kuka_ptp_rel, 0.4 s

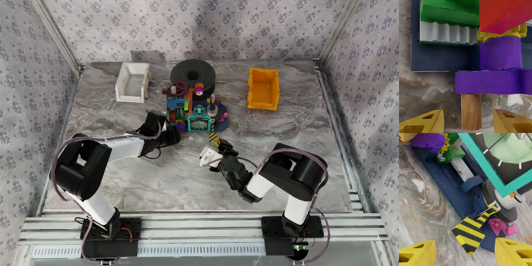R joints 55 103 19 65 30 -36, 281 -51 69, 88 38 -28, 46 -57 68, 41. L joints -29 97 43 2 5 -35, 343 110 32, 51 -36 -78, -2 -91 41, 32. Camera -161 -6 947, 49 1 -87, -1 -100 -1

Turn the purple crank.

R: GRIP(40.0)
L: PTP_REL {A1 0.13, A2 0.07, A3 0.00, A4 0.06, A5 0.07, A6 0.10}
L: GRIP(32.6)
